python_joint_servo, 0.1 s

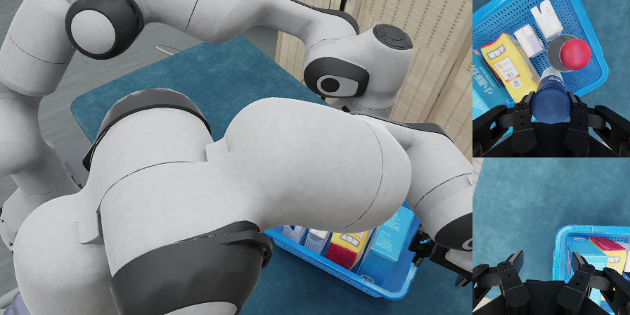R joints -35 9 17 -118 -3 126 93, 546 -436 238, 0 -1 -100, -43 90 0, 66. L joints -14 38 -28 -79 18 113 96, 596 -151 225, -1 0 -100, 8 100 0, 42. Camera 60 -496 947, 35 53 -77, 83 -55 0
right.servo_j([-0.617, 0.161, 0.296, -2.053, -0.061, 2.206, 1.628])
right.gripper.move(0.066)
left.servo_j([-0.237, 0.664, -0.484, -1.385, 0.316, 1.964, 1.676])
left.gripper.move(0.042)

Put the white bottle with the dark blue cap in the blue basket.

left.servo_j([-0.236, 0.686, -0.477, -1.421, 0.330, 2.022, 1.665])
left.gripper.move(0.002)
